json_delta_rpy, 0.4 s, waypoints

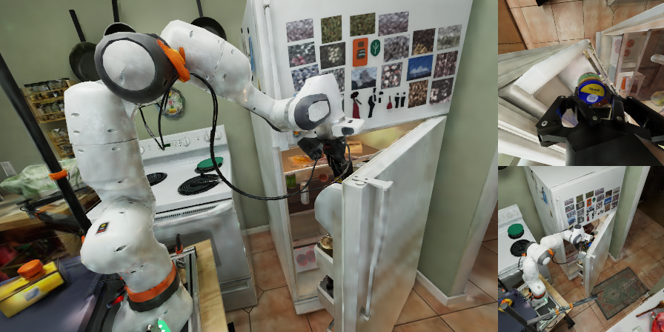R 632 13 107, 18 -8 -98, 31 95 -2, 64. Camera 200 -450 439, 23 90 -36, 94 -31 -16

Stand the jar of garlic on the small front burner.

{"arm": {"position": {"x": -11.4, "y": 16.5, "z": 82.8}, "rotation": {"roll": 0.6, "pitch": -1.3, "yaw": 2.3}, "grip": 0.27}}
